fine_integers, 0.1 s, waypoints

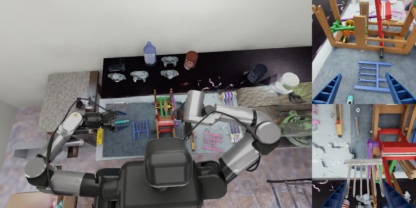R 330 -146 234, 23 0 -97, -2 100 -1, 59. L 344 178 151, 15 -86 -50, -99 -17 0, 72. Camera 21 -1 1133, 39 -1 -92, -6 -100 -2
32971,-14648,23446,-363,29091,-47,5863,34372,17787,15069,17362,-14586,10051,7190

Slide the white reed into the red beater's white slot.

32536,-14848,20799,-261,29243,80,1844,34374,17884,15135,17363,-14607,10072,7196
